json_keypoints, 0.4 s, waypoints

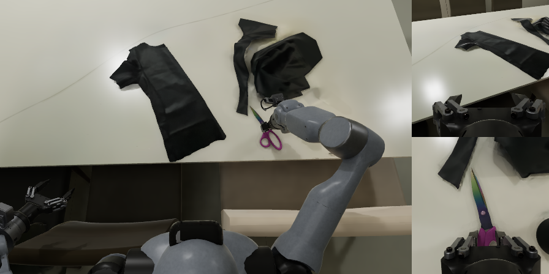R 584 -283 12, 27 7 -96, 25 -97 0, 31. L 294 455 230, 76 -31 -57, -37 -93 3, 90. Camera -15 -19 1259, 41 0 -91, -2 -100 -1
{"right": {"points": [551.4, -291.7, 126.9, 577.4, -258.2, 11.8, 590.0, -308.0, 11.6]}, "left": {"points": [203.3, 492.6, 298.4, 274.0, 403.8, 231.1, 314.0, 506.0, 227.9]}}

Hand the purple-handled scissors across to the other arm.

{"right": {"points": [551.4, -292.1, 126.9, 581.3, -273.7, 11.7, 586.2, -293.1, 11.6]}}
